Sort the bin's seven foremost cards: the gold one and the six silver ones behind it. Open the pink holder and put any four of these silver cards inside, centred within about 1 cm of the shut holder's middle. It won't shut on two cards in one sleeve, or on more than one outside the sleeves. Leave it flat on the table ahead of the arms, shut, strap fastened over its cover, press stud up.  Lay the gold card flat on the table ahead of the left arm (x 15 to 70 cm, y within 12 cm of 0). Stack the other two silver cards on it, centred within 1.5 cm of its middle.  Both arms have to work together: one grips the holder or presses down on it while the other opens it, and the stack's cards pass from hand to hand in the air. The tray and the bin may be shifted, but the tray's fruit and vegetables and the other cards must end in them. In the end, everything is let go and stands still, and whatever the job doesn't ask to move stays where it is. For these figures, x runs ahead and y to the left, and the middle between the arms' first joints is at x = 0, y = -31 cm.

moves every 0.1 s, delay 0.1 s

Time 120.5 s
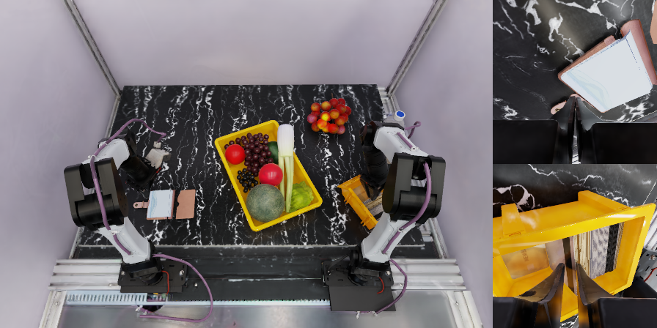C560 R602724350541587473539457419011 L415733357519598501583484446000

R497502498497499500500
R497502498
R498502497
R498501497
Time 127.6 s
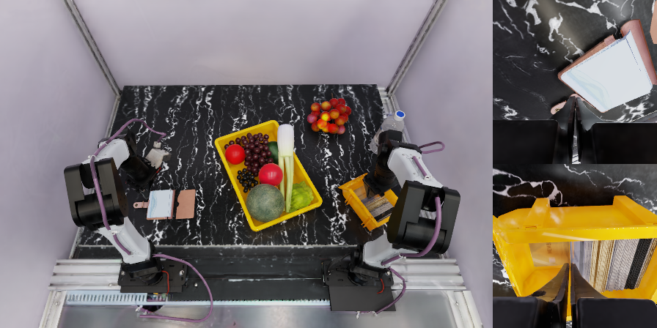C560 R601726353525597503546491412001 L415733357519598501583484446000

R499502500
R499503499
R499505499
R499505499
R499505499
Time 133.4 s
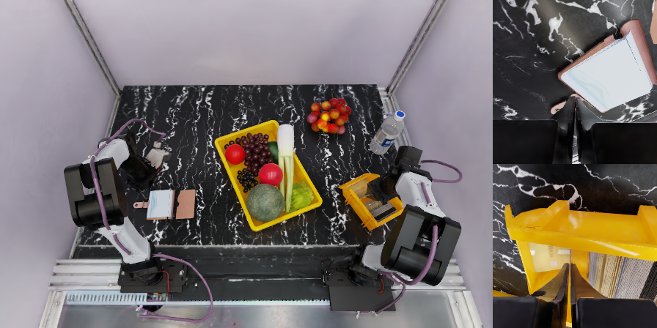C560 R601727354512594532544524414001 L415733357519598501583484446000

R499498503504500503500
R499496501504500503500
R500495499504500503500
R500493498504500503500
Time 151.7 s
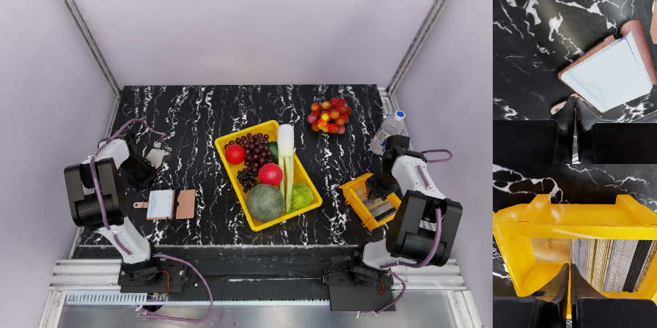C560 R601726351521597510547499411001 L415733357519598501583484446000

R502499502
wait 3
R500501501
R500502501
R499503501
R499504500
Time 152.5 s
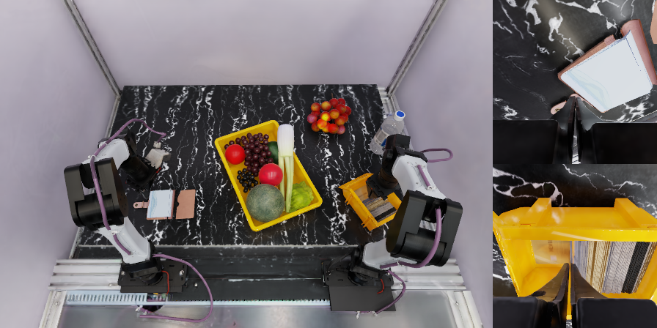C560 R602725352523597511546499411001 L415733357519598501583484446000

R498505499
R498506498499500501500
R498506498
R498506498
R498506498
R498506498
R498506498
R498506498
R498505498
R498505498
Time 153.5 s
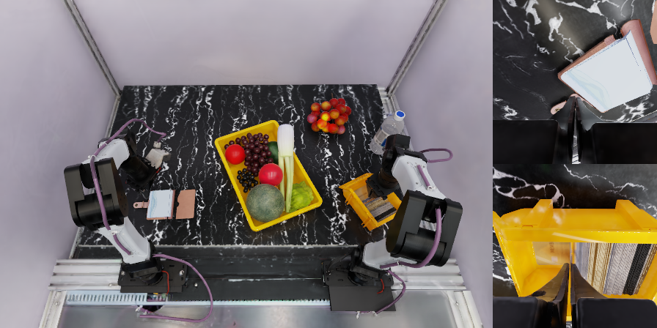C560 R602726352523597512546500411001 L415733357519598501583484446000

R498503498
R498503498
R498502498
R499501498
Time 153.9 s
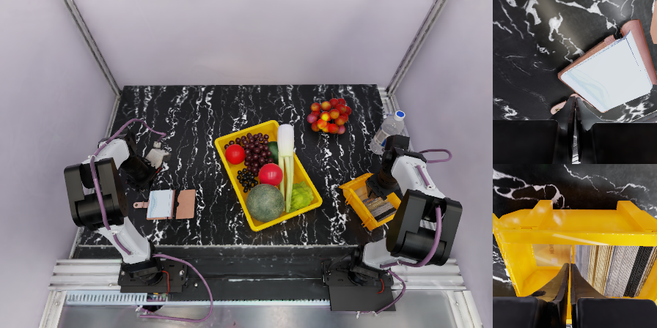C560 R602726352523597512546500411001 L415733357519598501583484446000

R499501498
R499500498
R498500498
R498500498
R498500498
R499500498
R499500498
R499500498
R499500498499500502500
R499499498498500503500
R498499498
R499498498
R500498498
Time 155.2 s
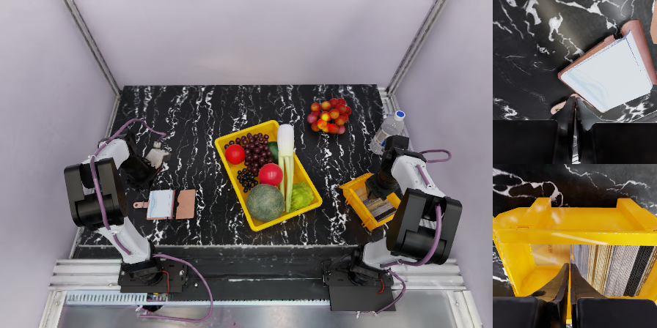C560 R602727352521597510546499411001 L415733357519598501583484446000

R499498498
R499498498
R499498498
R499498498
R499498498
R499498498
R499498498
R499498498
R499498498
R500498499
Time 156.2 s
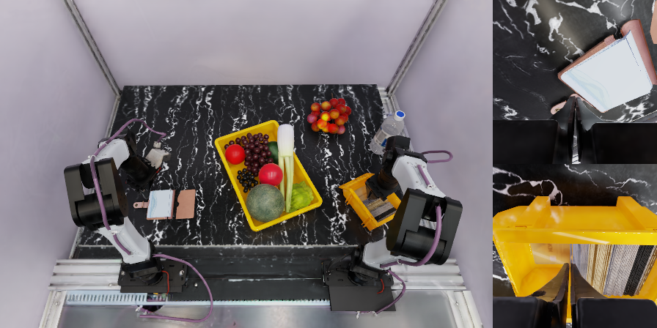C560 R601727351520597510546500411001 L415733357519598501583484446000

R501498500
R502498500
R502498501
R502498501
R503498501
R503499501
R503499502
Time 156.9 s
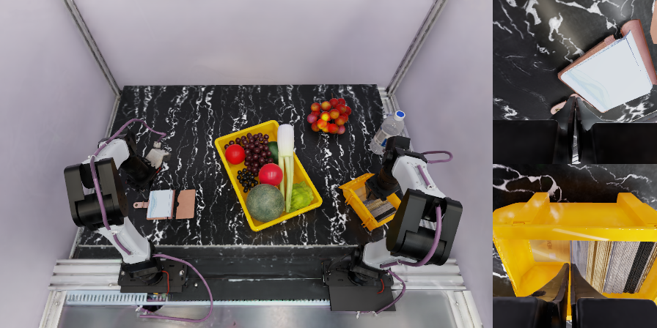C560 R601727351519598510546500411001 L415733357519598501583484446000

R503499502
R503499503501500498500
R504499503502500497500
R504499504502500496500
R504499504502501495500
R504501503501501496500
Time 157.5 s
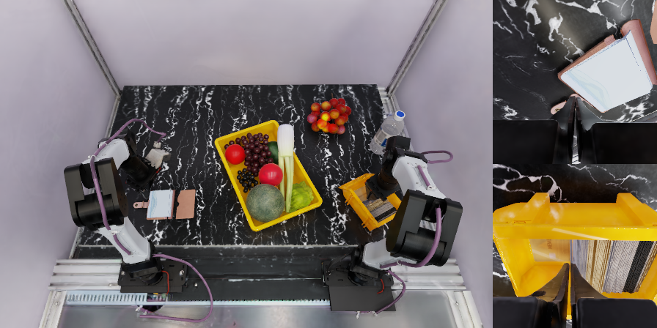C560 R601726351520598510547500412001 L415733357519598501583484446000

R503502504501501497500
R503502504501501497500
R502502505501501497500
R501502506501501497500
R502502506502501498500
R501502507502501498500
R501502508502501498500
R500502509503501498500
R500502510503501498500
R500502510503501498500
R499502511504501499500
R499502511504501499500
R499502511503501499500
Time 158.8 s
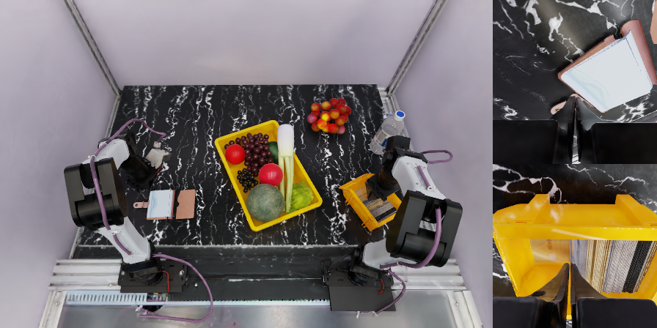C560 R601726351521597510547500412001 L415733357519598501583484446000

R499502511503501499500
R499502511503501499500
R499502511504502499500
R499502511503502499500
R499502510503501499500
R500502507
R501502505
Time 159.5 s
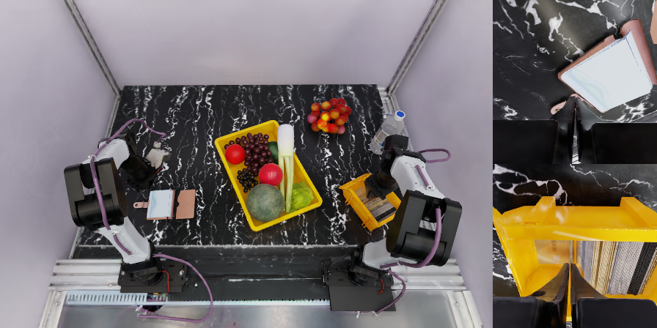C560 R601726353522597512547501412001 L415733357519598501583484446000

R501501503
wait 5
R500500500
R500499500499500500500
R500498499498500499500
R500497499
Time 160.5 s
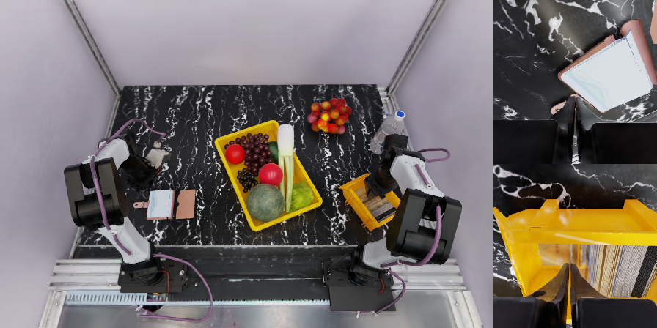C560 R601726354522597513546501411001 L415733357519598501583484446000

R501497497
R502497495
R502497494
R503497492
R503497491
R503497490
R503497490
R503497490
R503498490
R503499490
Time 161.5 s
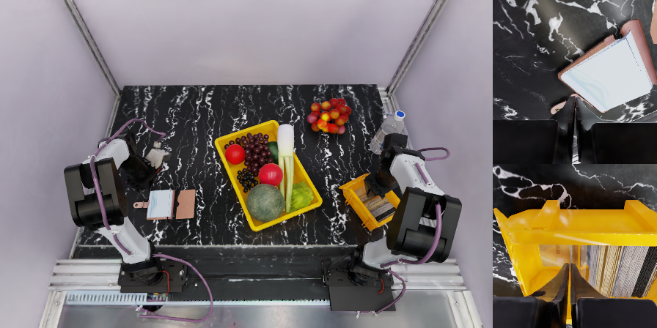C560 R601726354522597512546501411001 L415733357519598501583484446000

R502500490
R500502491
R499505492
R499506492
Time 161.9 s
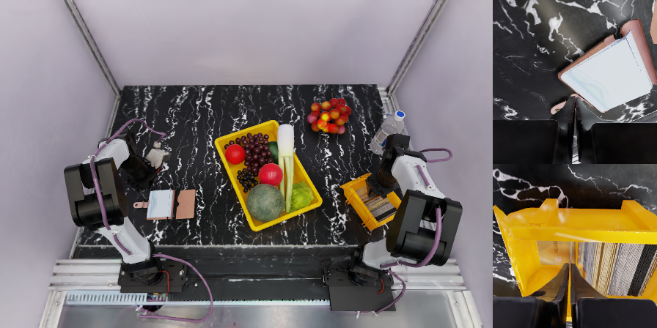C560 R602726353523597513546501411001 L415733357519598501583484446000

R499505493
R499504494
R498503494
R498503494
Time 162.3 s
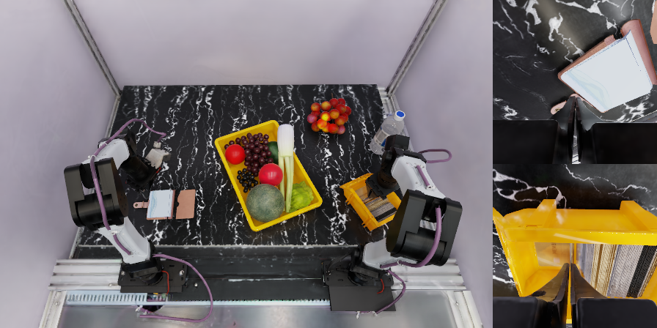C560 R602726353523596513546501411001 L415733357519598501583484446000

R498503494
R498503494
R498503494
R498503495
R499503495
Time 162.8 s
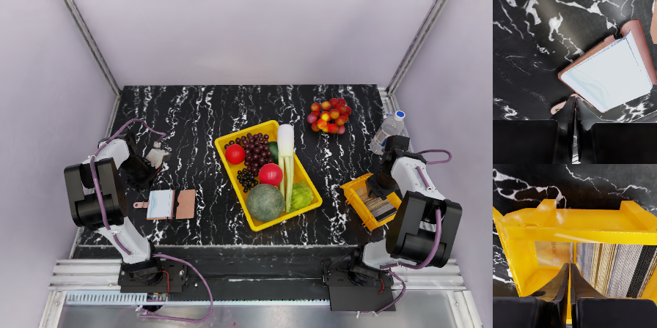C560 R602726353523596513546501411001 L415733357519598501583484446000

R498503495497500501500
R498503495
R499503495
R499503495
R498503495
R499503496
R499503497
R499503497
R499503497
R499502498
R499502498
R499502498
R499502498
R499502498
R499502498
R499502498
R499500499497501500500
R499499500495502499500
R499497501493502498500
R499496501492503497500
R500495500493503496500
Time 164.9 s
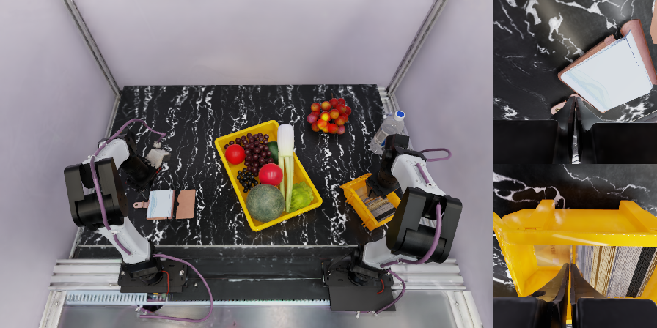C560 R602727353523597509546497411001 L415733357519598501583484446000

R500495499494503495500
R500495498494502495500
R500495498494502495500
R500495499494502496500
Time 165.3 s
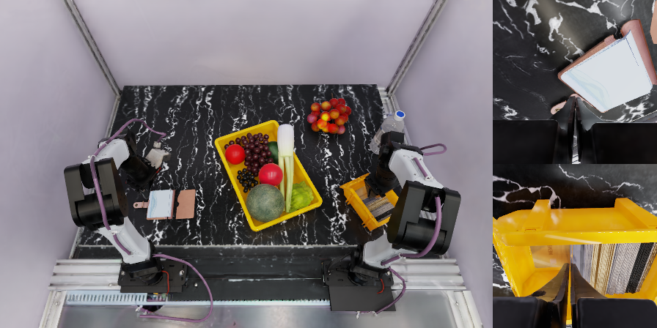C560 R602727352526597503545491411001 L415733357519598501583484446000

R501494501495502496500
R501494501496501496500
R501494500497501497500
R501495500499501497500
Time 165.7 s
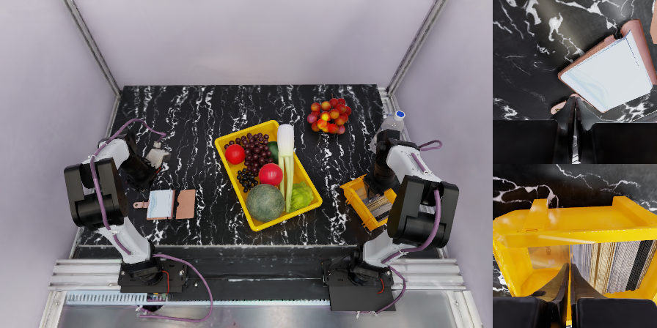C560 R602727352527596499544486411001 L415733357519598501583484446000

R501496499499501497500
R501497499499501497500
R501498499
R501500499
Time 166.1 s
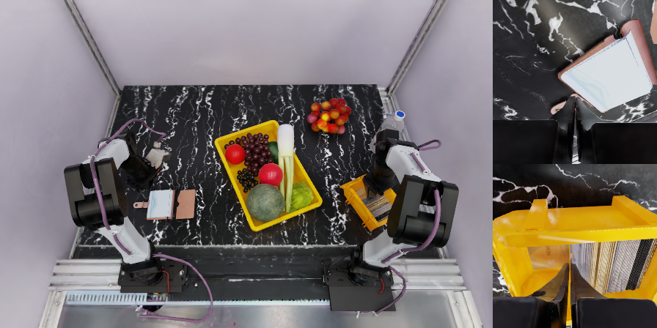C560 R602727352528596499544486411001 L415733357519598501583484446000

R500501498
hold
hold
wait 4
R501501498
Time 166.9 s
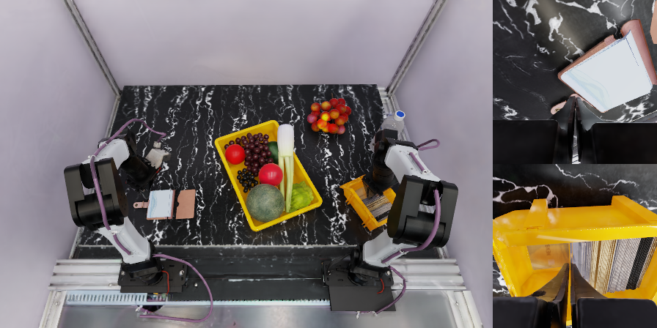C560 R602727352529596498544485411001 L415733357519598501583484446000

R501501498
R501501498
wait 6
R501501499501500500500
R500501500502500501500
R500500500503500502500
R499500501504500502500
R499500502505500503500
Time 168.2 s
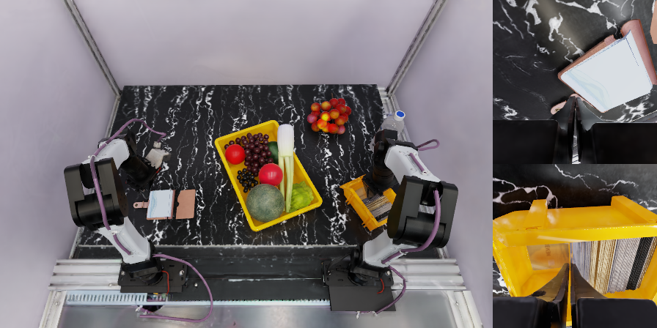C560 R602727352530595499543486411001 L415733357519598501583484446000

R498500503505500504500
R498500503505499504500
R498500504506499505500
R497500505506499505500
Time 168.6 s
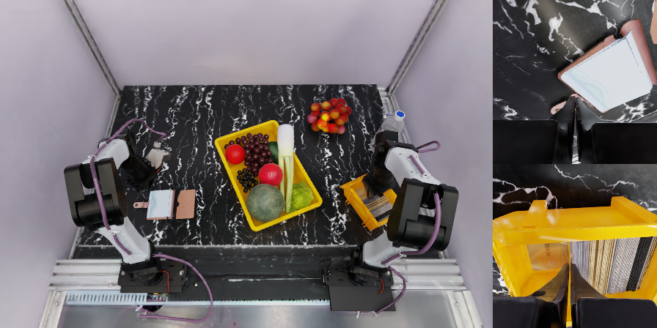C560 R602727352530595501543487411001 L415733357519598501583484446000

R497500506506499505500
R496500507506499505500
R496500508507499506500
R496500509507499506500
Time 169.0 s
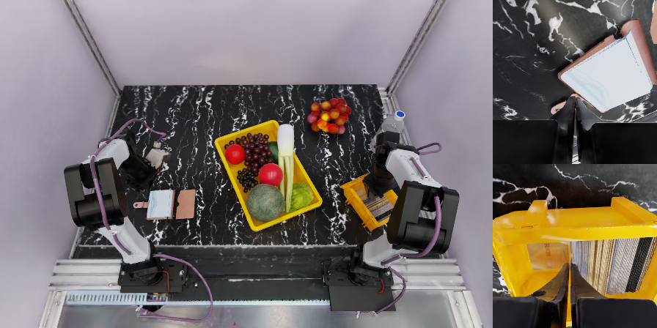C560 R602727352530595503543489410001 L415733357519598501583484446000

R496500509507499506500
R495500510507499506500
R495500509506499506500
R495500509506499505500
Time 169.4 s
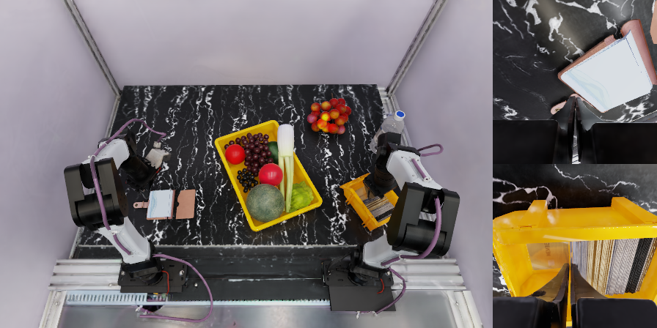C560 R602727352529596504543490410001 L415733357519598501583484446000

R495500508506499505500
R495500508505499505500
R495500508505499506500
R495500508505499506500
R495500509505499505500
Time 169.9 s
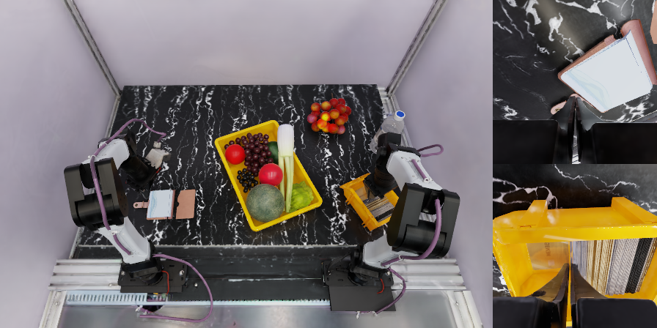C560 R602727352529596504543491410001 L415733357519598501583484446000

R495500508505499505500
R495500508505499505500
R495500508505499505500
R495500508505499505500
R495500508505499505500
R495500509505499505500
R495499509505499505500
R495499509504499505500
R495499510504499505500
R495498510504499505500
R495498510504499505500
R495498510505499505500
R495497511505499505500
R495497511505499504500
R495497511504499505500
R495496511504499505500
R495496511505499504500
R495496512505499504500
R495495513505499504500
R495495512505499504500
R496494512505499504500
R496494512505499504500
R496493513505499504500
R496492513505499504500
R496491513505499504500
R496491513505499504500
R496490513505499504500
R497489513505499504500
R497489513505499504500
R497489513505499503500
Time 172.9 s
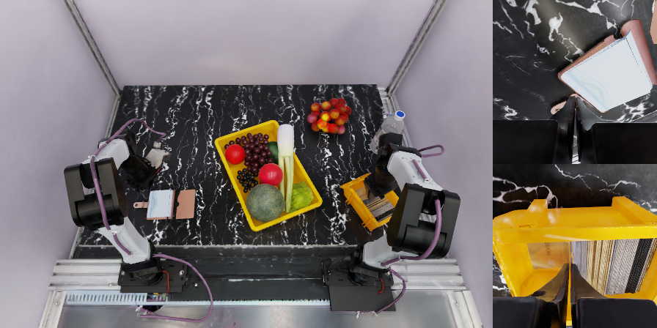C560 R602727352528596504543492410001 L415733357519598501583484446000

R497489514505499503500
R497489514505499503500
R499490514505499502500
R500491512505500500500
